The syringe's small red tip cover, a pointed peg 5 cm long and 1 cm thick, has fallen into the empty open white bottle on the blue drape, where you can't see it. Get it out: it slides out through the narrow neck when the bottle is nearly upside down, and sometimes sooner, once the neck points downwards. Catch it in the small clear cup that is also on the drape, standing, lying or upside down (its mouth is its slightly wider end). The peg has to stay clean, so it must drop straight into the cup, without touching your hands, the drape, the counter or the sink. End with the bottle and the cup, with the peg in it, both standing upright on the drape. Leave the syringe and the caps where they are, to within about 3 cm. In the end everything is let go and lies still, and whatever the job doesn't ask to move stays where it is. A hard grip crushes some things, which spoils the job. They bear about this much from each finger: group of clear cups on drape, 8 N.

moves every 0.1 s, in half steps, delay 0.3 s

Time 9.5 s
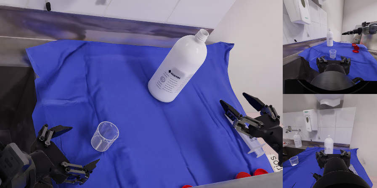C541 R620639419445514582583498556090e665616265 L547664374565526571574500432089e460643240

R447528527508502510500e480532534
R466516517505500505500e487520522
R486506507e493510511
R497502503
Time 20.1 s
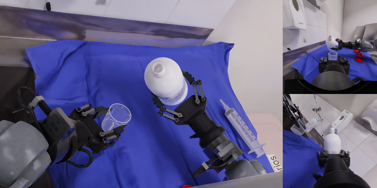C541 R581646424433497574550425543082e660627282 L559651386566526571574500432047e467646257

R491492484510498492490e511488498
R491494484513496488490e515486499
R488500481511496486490
R487496483510496490490
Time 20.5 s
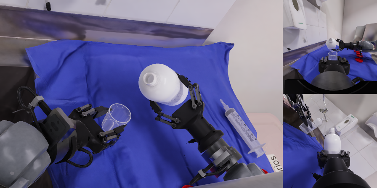C541 R579646420431497572541416536082e660627280 L559651386566526571574500432047e467646257

R489494485510498492490
R492494488510498494490e514486503
R492494488508498493490e517482506
R490498488508496492490
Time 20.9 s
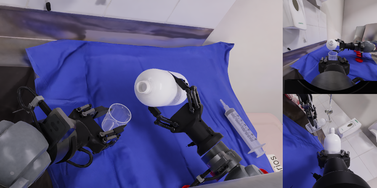C541 R577647417429499570532411531082e662625280 L559651386566526571574500432047e467646257

R490496488508496493490
R492496490507498495490
R494494490505498495490e513484505
R494494490505498495490e517482506
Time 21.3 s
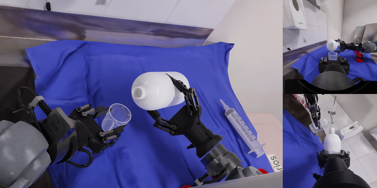C541 R576647415428499569527408527082e664623280 L559651386566526571574500432047e467646257

R492496488508498493490
R492496490507498495490
R492494490505498497490
R492494490505498495490e511486505
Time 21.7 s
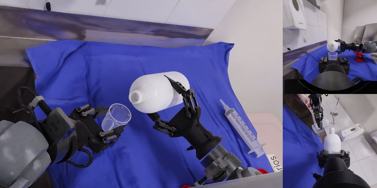C541 R575648413427499569523406524082e665621280 L559651386566526571574500432047e467646257

R494494490507498495490e513484505
R492496490508498493490
R493498492505498495490
R495494495
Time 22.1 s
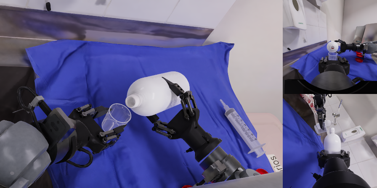C541 R574648411427500568519404520082e666620280 L559651386566526571574500432047e467646257

R497492497
R497492497
R497492497
R498494500
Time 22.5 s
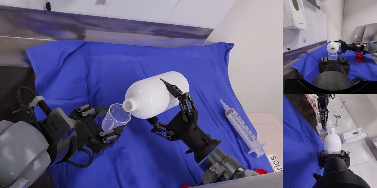C541 R574648411426500568517403519082e667619280 L559651386566526571574500432047e467646257

hold
hold
hold
R500492500505500497490
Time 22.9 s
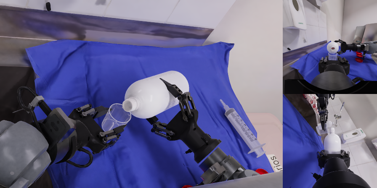C541 R573648410426500567517403518082e667619280 L559651386566526571574500432047e467646257

R500488502508500492490
R503480505513500487490
R503474505518500482490
R503476505518500485490
R502476502518500485490
R502476500518502482490
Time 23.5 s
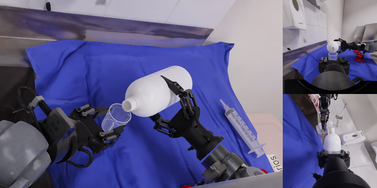C541 R573645411426500567510401511082e668618281 L559651386566526571574500432047e467646257

R500472500518502484490
R498472498518500484490
R500474498520500482490
R500474498518500484490
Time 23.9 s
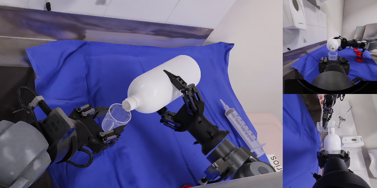C541 R573639411426500567496400496082e670616280 L559651386566526571574500432047e467646257

R497474497518500484490
R495474495520500482490
R495476495518500484490
R495476493518500484490
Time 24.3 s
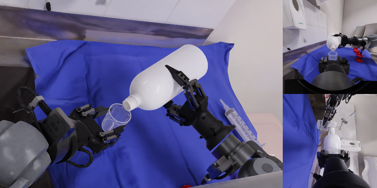C541 R573634410426500567484403483082e671613280 L559651386566526571574500432047e467646257

R495474493520502482490
R495476493518502484490
R492478490518500484490
R492478490520500482490
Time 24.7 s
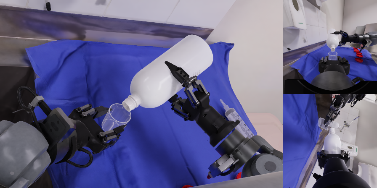C541 R571629409426500567472409469082e672611280 L559651386566526571574500432047e467646257

R492478490518500484490
R490480490518502484490
R488480487520502482490
R488482487518500484490
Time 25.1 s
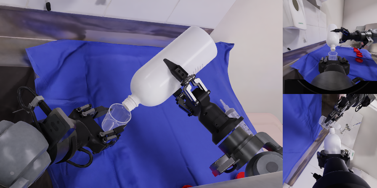C541 R570625407426500567463417459082e673609279 L559651386566526571574500432047e467646257

R488482487518500484490
R489482485520502482490
R489484485520500484490
R487486485518500485490e508484500
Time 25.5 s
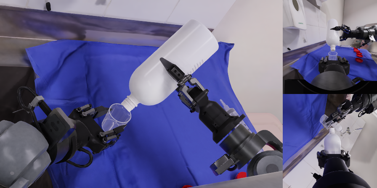C541 R567621404426501567452430447082e674607278 L559651386566526571574500432047e467646257

R487488487518502484490
R485488482518500484490
R492492490510500490490
R495494493510502492490
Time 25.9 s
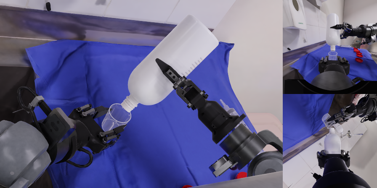C541 R564618401426501567444445439082e676605277 L559651386566526571574500432047e467646257

R492492490512502490490
R488492487512502490490
R490494490510502490490
R493496492510500492490
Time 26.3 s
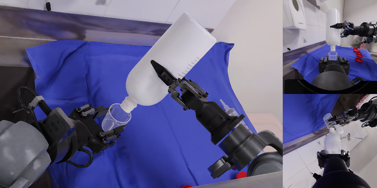C541 R562617398426501567440455434082e676603277 L559651386566526571574500432047e467646257

R493496492510500494490
R495498493508502493490
R493498492505502495490
R493496492507500495490
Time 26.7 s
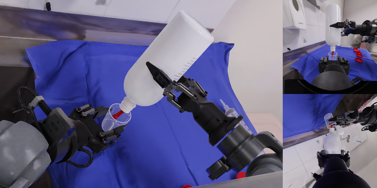C541 R560616397426500567438463431082e677602277 L559651386566526571574500432047e467646257

R495498493507500495490
R495498493507502495490
R495498495505502495490
R495498495505500495490
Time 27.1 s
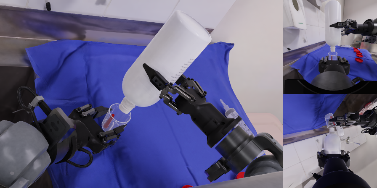C541 R559616395426500567436470429082e677602277 L559651386566526571574500432047e467646257

R497498495505500497490
R499498496505502497490
R497498495507502495490
R495498495507502495490
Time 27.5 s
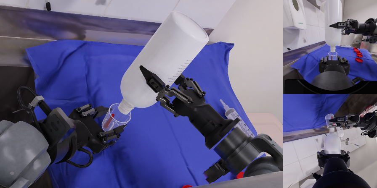C541 R557615394426501567435475428082e677601277 L559651386566526571574500432047e467646257

R495498495505502495490
R497496495505500497490
hold
hold
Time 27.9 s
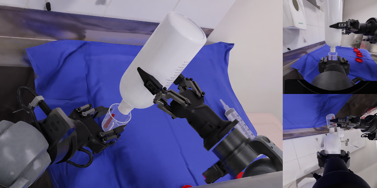C541 R556615392426501567434481428082e677601277 L559651386566526571574500432047e467646257

R505498503
R505498503
R503500503
hold
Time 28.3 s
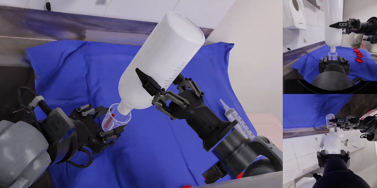C541 R556615392426501567434482427082e677601277 L559651386566526571574500432047e467646257

hold
hold
hold
R503502505495500503490
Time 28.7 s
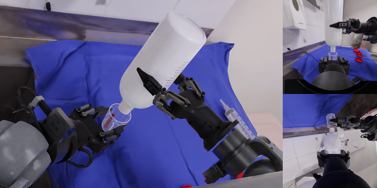C541 R556615392426500567434482427082e677601277 L559651386566526571574500432047e467646257

R507504508492500507490
R511506515487500513490
R516506520479500520490
R515506518484502515490
R516504518487502513490 L500504500e487494505
R516506518480500518490 L500506500e485494505
